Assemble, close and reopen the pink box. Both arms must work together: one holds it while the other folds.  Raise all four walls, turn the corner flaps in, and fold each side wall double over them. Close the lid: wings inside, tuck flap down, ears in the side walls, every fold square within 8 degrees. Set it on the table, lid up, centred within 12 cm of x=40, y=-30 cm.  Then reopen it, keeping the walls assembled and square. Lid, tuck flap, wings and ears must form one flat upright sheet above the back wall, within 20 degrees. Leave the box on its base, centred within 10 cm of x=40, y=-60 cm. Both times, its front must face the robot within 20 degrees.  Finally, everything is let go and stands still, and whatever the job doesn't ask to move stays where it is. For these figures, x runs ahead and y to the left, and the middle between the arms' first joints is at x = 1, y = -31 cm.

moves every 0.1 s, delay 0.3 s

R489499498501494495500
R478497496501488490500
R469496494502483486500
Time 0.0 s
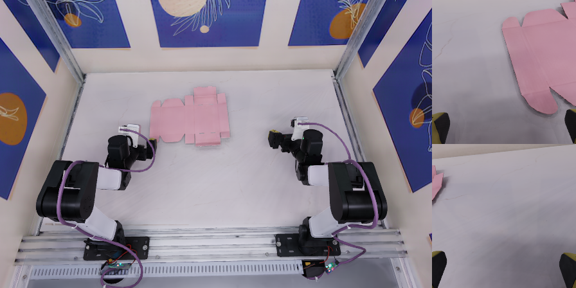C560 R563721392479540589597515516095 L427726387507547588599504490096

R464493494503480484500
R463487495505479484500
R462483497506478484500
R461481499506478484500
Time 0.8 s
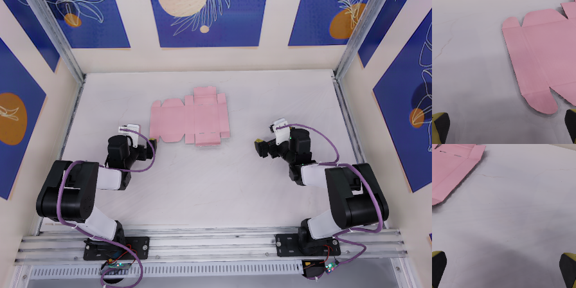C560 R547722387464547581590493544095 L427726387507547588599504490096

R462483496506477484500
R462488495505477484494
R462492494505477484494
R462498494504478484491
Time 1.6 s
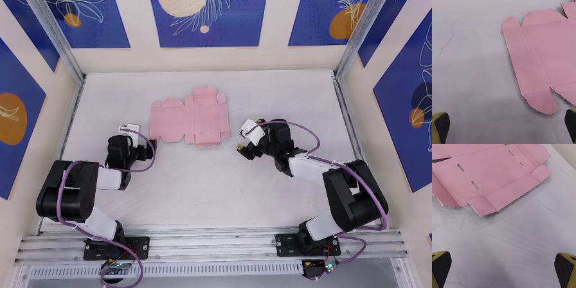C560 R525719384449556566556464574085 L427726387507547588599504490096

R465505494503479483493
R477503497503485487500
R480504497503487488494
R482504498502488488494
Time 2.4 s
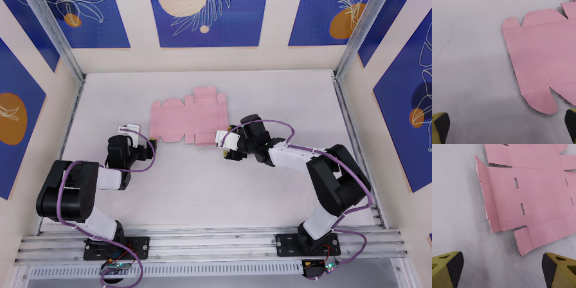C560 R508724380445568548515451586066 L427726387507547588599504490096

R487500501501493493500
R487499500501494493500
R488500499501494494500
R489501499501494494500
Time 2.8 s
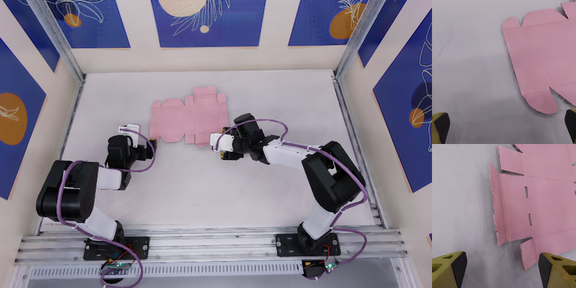C560 R504725379446571545505450586061 L427726387507547588599504490096

R490501500501494494500
R492499501501496496500
R494498501501497497500
R496497501
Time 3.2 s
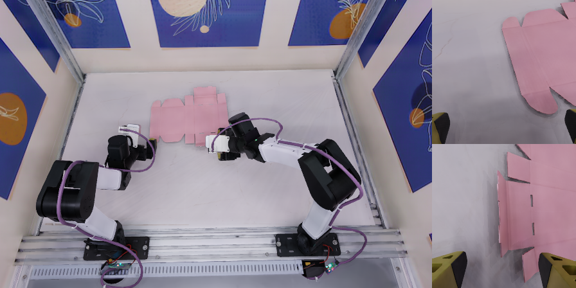C560 R501726379447573542498449586061 L427726387507547588599504490096

R496497502
R495497502
R495496502
R496497502
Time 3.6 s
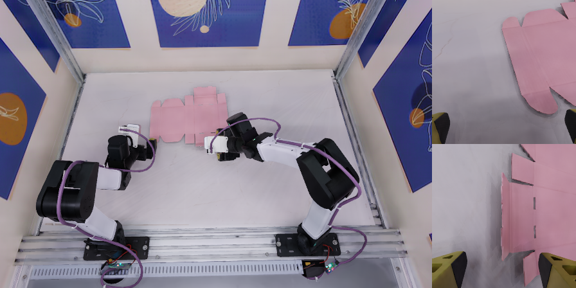C560 R501726378447574541495449586061 L427726387507547588599504490096

hold
hold
hold
hold
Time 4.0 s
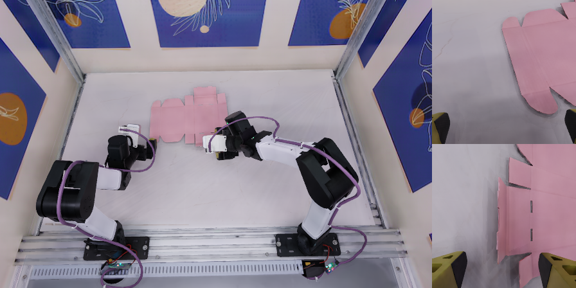C560 R500725379447574541494448585061 L427726387507547588599504490096

hold
hold
R492509505501500501463
R486517510501500501463
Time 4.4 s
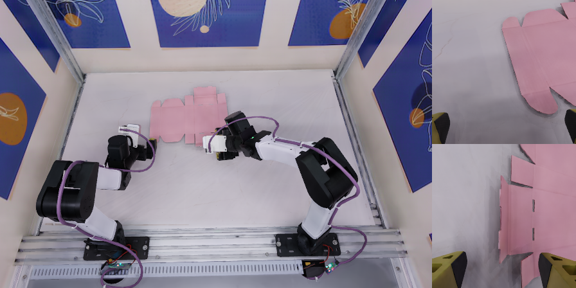C560 R500726379448575541493449586061 L427726387507547588599504490096

R483520513502499501481
R484511514504500503500
R485501516505500505500
R485497516506500505500
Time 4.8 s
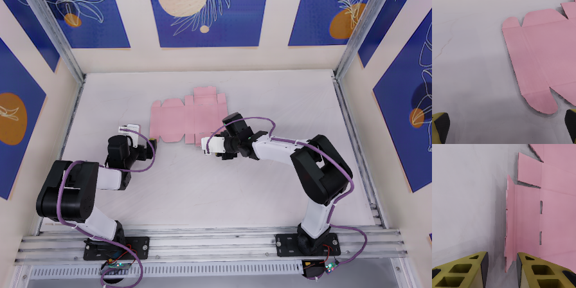C560 R498731379449577539491451587025 L427726387507547588599504490096

R486497514505500505500
R488499511504500504500
R489499510504501504500
R489499510504501504500
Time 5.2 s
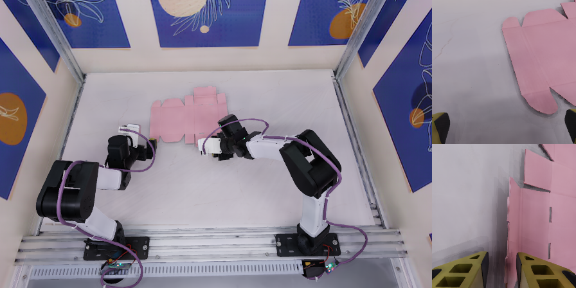C560 R495735382449577538491451587024 L427726387507547588599504490096

R490499510504501504500
R492498509503501504500
R494498507503501503500
R496497506502501503490
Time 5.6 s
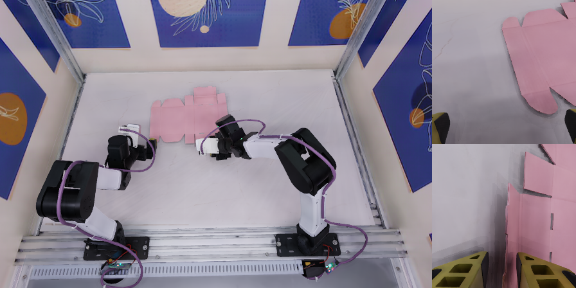C560 R493737383449577539490450586024 L427726387507547588599504490096

R496496507502501503490
R496495508502501503488
R496494508502501503493
R498495507502501503500
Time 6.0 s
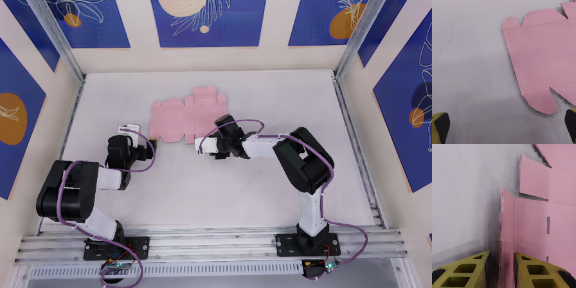C560 R492737384448576540491449586017 L427726387507547588599504490096

R499497505
R499498504
R499498504
R499498504
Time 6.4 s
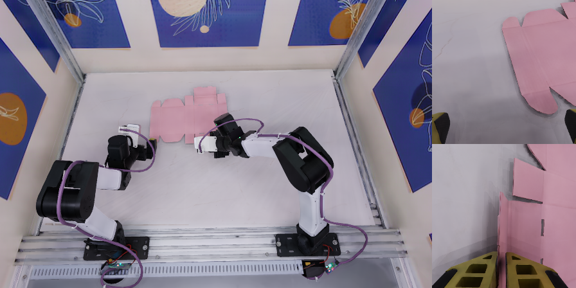C560 R492736385448575540491448585007 L427726387507547588599504490096

R499498504
R499498503
R499498502
hold
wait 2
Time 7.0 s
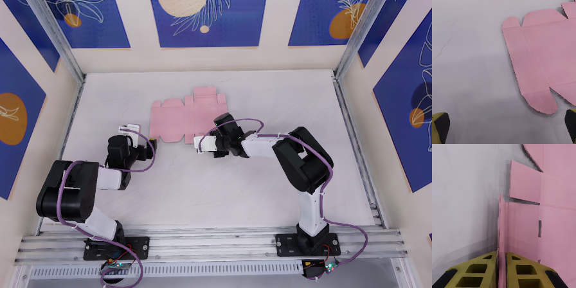C560 R491736386447574541492447584007 L427726387507547588599504490096

R501502498
R501502498
R501502498
R501502498
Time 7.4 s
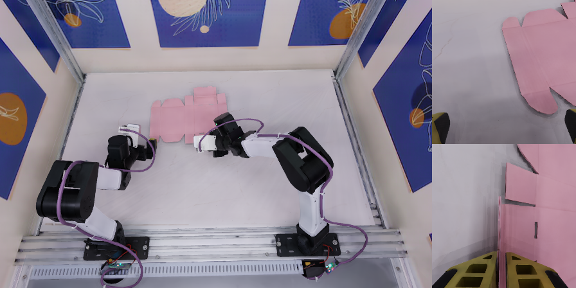C560 R491735386446573542493446584007 L427726387507547588599504490096

R501502498
R501502498499500499495
R501502498499500499495
R501502498
R501502498
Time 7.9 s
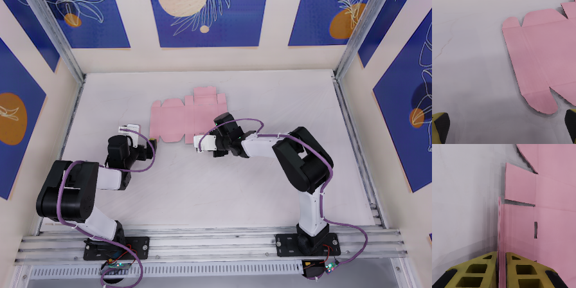C560 R491735386446573542493446584004 L427726387507547588599504490096

R501502498
R494502487499508499500
R488502475499516499500
R484501467499523499500
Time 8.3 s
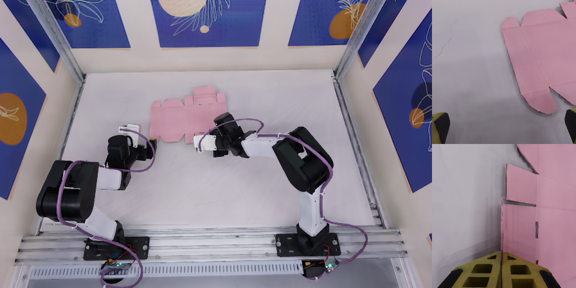C560 R491735386446573542493446584001 L427726387507547588599504490096

R482499462499526499500
R487499466499529499500
R493499470499532498500
R497498476499534497500
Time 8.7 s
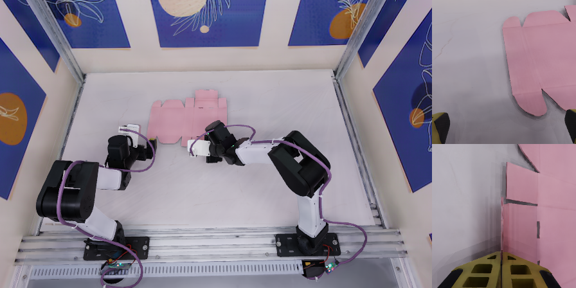C560 R485736380452573548503447585001 L427726387507547588599504490096

R497498478499535497500
R497498482500535497500
R499498485501535496500
R507498493502527496500
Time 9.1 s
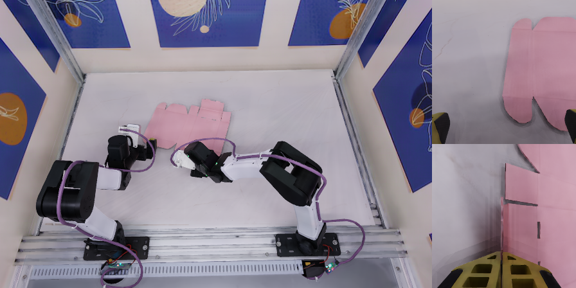C560 R477736368463574556524449583001 L427726387507547588599504490096

R509498493502526495500
R511498493502525494500
R507498493502523494500
R508498491503520494500
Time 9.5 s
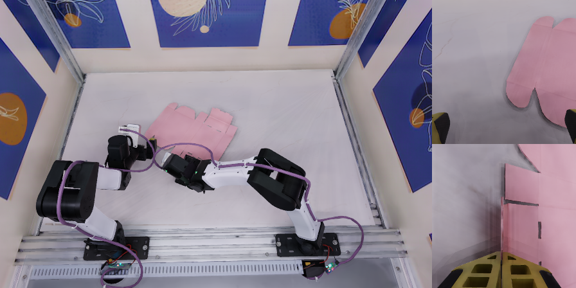C560 R472736362478575562545451575001 L427726387507547588599504490096

R511498492503519493500
R511498493503518493500
R510498492502517493500
R512498494502512493500
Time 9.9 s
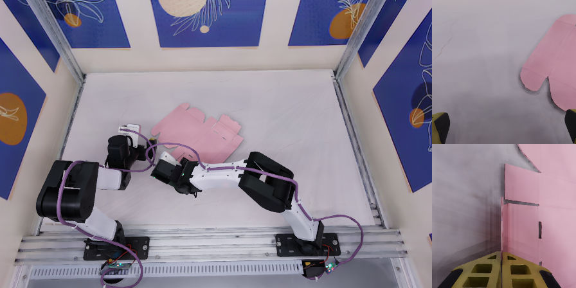C560 R470736359490576565559452565001 L427726387507547588599504490096

R512499495507508487500
R513500496512504482500
R511500497516503477500
R512500497517502475500
